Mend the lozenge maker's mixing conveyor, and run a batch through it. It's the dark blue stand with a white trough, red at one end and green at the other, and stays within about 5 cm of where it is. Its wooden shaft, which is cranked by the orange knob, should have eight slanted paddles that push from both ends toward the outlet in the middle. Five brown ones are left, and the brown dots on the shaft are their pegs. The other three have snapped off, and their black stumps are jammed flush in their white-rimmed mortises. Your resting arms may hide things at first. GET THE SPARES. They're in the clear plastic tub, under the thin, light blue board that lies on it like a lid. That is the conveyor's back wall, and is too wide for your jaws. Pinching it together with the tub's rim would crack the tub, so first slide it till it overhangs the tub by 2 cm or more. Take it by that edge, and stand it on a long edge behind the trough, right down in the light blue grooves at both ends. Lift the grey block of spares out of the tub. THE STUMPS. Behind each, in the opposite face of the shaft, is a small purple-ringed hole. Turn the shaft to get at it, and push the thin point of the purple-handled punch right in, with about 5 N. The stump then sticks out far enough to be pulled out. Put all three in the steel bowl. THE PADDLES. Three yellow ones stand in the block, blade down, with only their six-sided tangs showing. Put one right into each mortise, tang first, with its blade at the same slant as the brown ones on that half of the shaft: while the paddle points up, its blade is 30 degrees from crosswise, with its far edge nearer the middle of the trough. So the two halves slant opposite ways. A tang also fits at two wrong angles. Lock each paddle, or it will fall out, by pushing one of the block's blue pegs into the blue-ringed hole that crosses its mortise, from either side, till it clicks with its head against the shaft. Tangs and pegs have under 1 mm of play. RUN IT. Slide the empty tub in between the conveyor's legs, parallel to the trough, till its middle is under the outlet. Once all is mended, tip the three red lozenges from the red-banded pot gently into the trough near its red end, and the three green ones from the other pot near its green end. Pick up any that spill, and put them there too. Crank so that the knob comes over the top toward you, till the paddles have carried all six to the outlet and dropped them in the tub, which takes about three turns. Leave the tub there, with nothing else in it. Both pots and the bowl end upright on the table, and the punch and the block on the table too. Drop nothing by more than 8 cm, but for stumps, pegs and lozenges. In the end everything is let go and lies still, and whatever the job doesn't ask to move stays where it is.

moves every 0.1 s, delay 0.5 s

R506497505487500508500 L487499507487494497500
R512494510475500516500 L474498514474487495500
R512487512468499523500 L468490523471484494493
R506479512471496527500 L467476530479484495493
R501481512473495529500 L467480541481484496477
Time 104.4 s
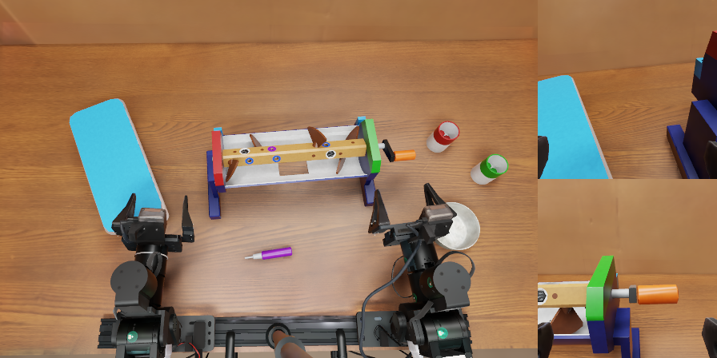C571 R561672304485500599599504515097 L445681301499514599599511500097

R499482513474495530500 L468483549481484497480
R499482513476497532495 L469483558482485498471
R502480514478499533495 L469483561484485499479
R503481514479502535486 L470480562488486500470
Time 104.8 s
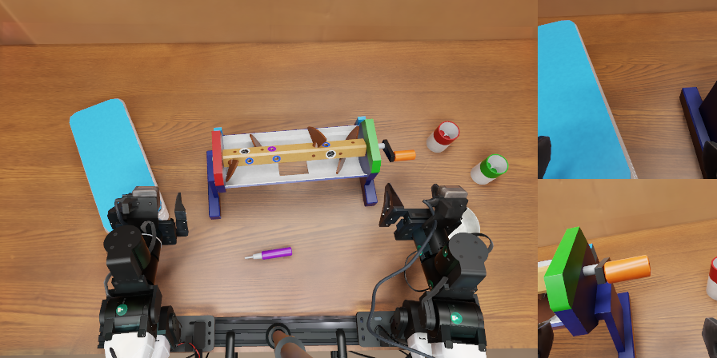C571 R569675307489536593597524502097 L438687305490551586600506508091

R504480516480504536488 L472483559489486501480
R505480517480508539484 L478497540495489502490
R507481518480511541489 L484509524500492502500
R506483519481513541484 L489505510502495502500
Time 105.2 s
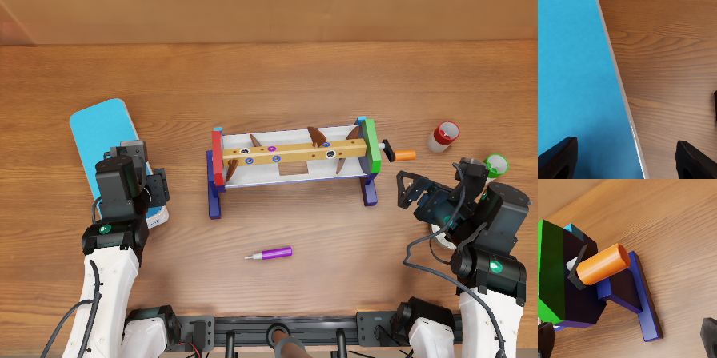C571 R572677310474564572583553483092 L431690321484577562598506518052

R504484520482514539488 L491500506502496502500
R498487520485511533486 L492497503502497502500
R494489520488509528491 L493497503502497502500
R486499516491507521500 L493497502502498502500
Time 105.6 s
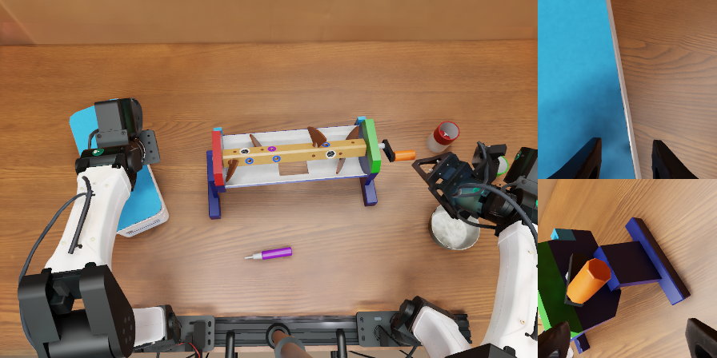C571 R575676313453570554553571454071 L426692334479584550596509526031

R480508512493505516500 L493498502501498501500
R475508514497503511500 L495499501
R472509515498502508500 L496499501
R480503511499501506500 L498499501
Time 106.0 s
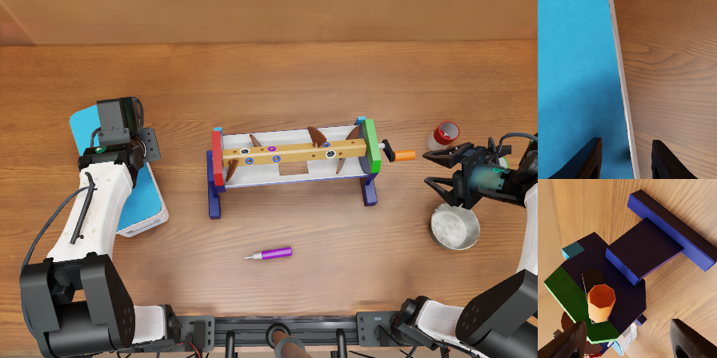C571 R576676317438563547523571434053 L425693335478584550596509527031

R487499502497501506500 L499498501
R493497499498501504500 L499498501
R493497499 L500498502
R493497499 L500498502
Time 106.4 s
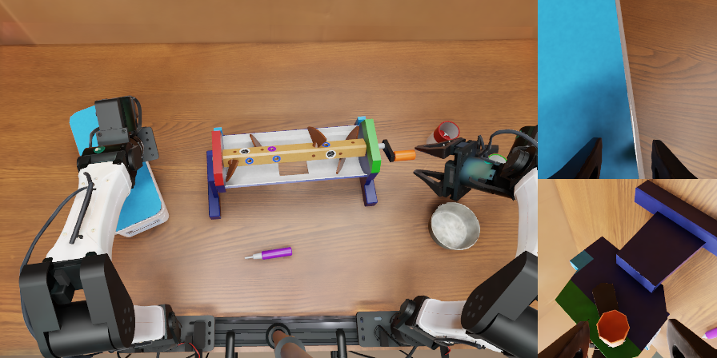C571 R572679322434558548511571430051 L424693335477583550595509529031

R493496499502498502500 L500498502
R495496499502498502500 L500497502
R497496500 L500497502
R498497500 L500497502
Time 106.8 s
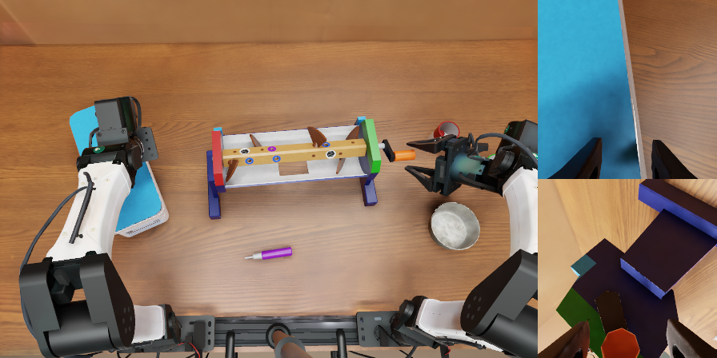C571 R570680324433557548507569428051 L423693335476583550595509529031

R498498500 L500497502
R499498500 L500497502
L500497502
L500497501
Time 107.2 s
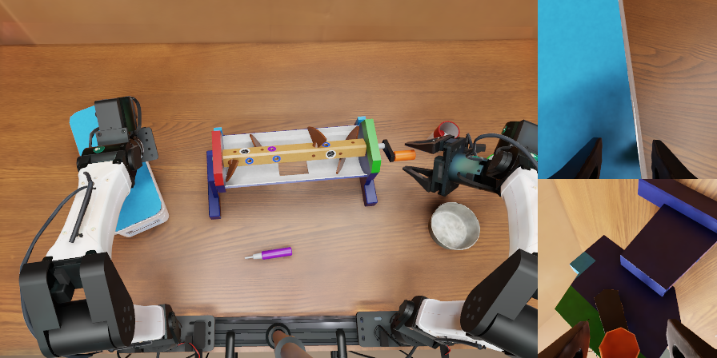C571 R568680324432556547506569428051 L423693335476583550595510529031

L500498501
hold
hold
hold
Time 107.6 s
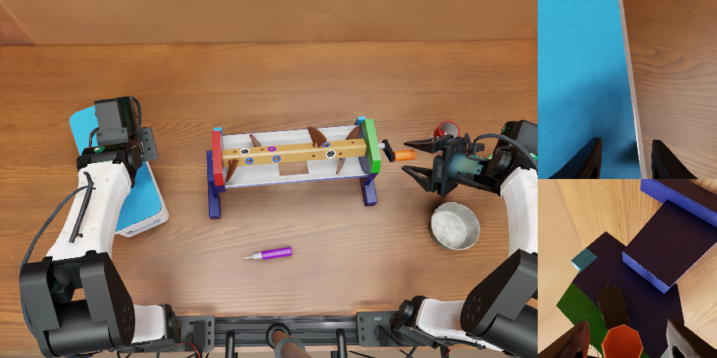C571 R568680324431555547506569428051 L423693335476583550595509529031

hold
R501500500500501499461 L499509501
R501500500500501499461 L498518502500499500500
R501500500500500500483 L498524500
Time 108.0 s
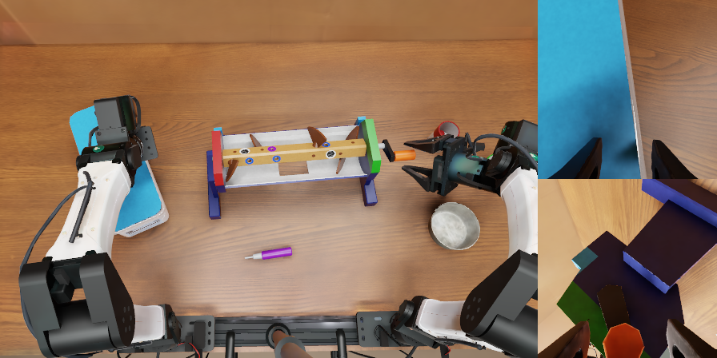C571 R568679324431555547507570429051 L423692336476583550595509529031

R501501499499500500492 L499532494
R501501500499500500492 L500529489496500500500
R501501500500500500492 L500524488495500500500
R503491508501501499490 L497512487497500500500
R505480517503501499490 L494506487499500500500
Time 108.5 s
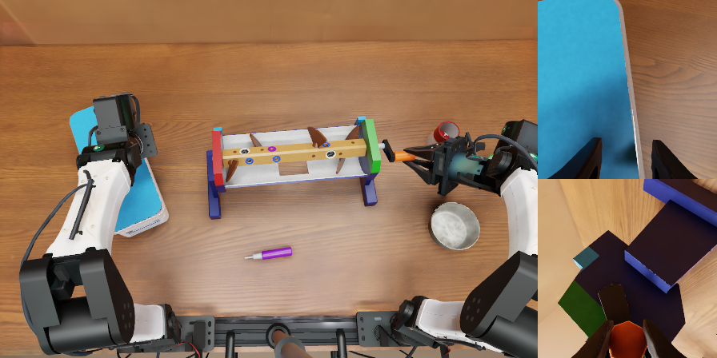C571 R568679324431555547507570429021 L422693339476581554595509530031

R504477524503501499490 L492506486
R504477528504501499490 L493506486
R504484530503501499490 L494504487499505502500
R503487533503501499490 L494502487499508503500
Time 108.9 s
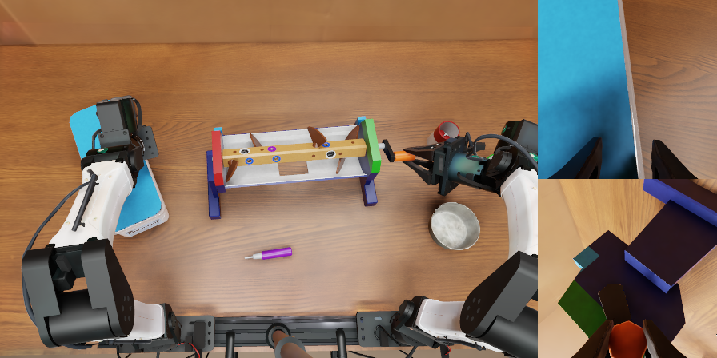C571 R568679324431555547507570429021 L421696338475581553595509531031

R503492534503501499490 L494501488498511505500
R503496533503501499490 L494502488497512506500
R504497525503501499490 L495502488496514507500
R504496518503501499490 L495502488496514507500
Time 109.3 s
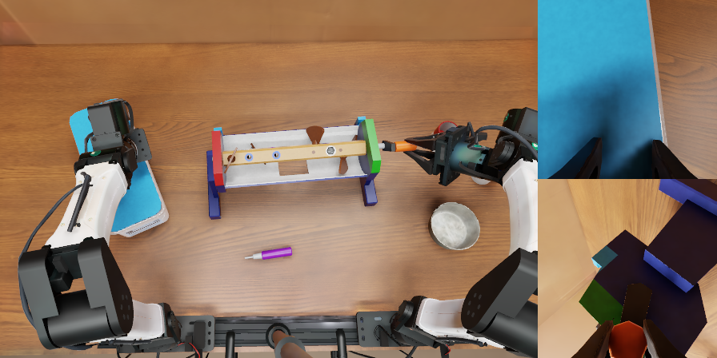C571 R567675329431555547507570429021 L417697336473582551594510533031

R503498509502501499490 L499502489497511505500
R501502504500501500490 L504503491498508502500
R502502504 L507508492498506500500
R502502504 L507513491497505499500
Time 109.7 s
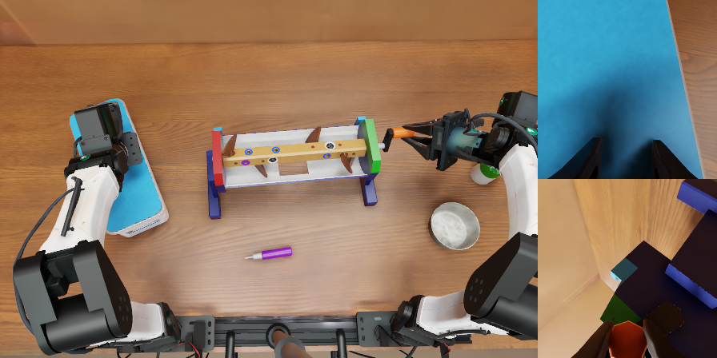C571 R567675336431555548507570429021 L412697335473581551595516526031

R501502504 L507503494499504499500
R501502504 L507494497500503500500
R501502504 L506488499501503500500
R502502504 L505481503503503501500
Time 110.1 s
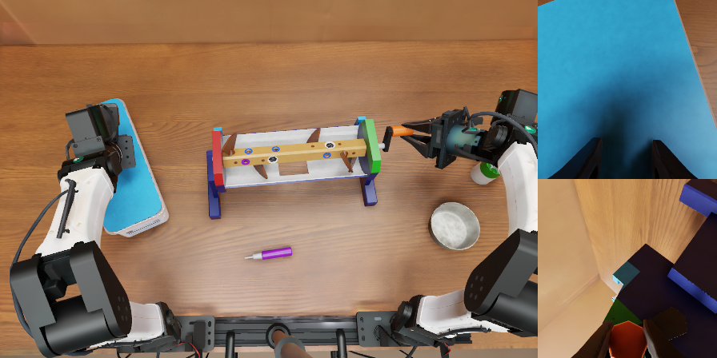C571 R567675336431555548507570429021 L410696334473581552596520519031

R502502503 L505477505505503501500
R502502503 L505475507506503501500
R501502503 L505478505505503501500
R501501503 L507485502503503500500
